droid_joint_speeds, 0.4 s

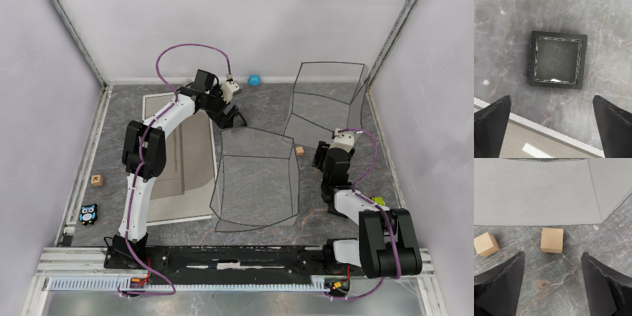R joints 5 74 21 29 19 7, 346 -321 82, 89 -23 -39, -25 -97 1, 60. L joints -21 134 114 -33 24 27, 514 50 70, 36 -57 -73, -83 -55 2, 85. Camera -167 -24 966, 49 2 -87, 3 -100 -1

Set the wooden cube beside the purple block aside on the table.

[0.00, 0.00, -0.01, 0.01, 0.00, -0.01, 0.30, -0.02, 0.11, 0.17, -0.08, 0.01, 0.04, 0.00]
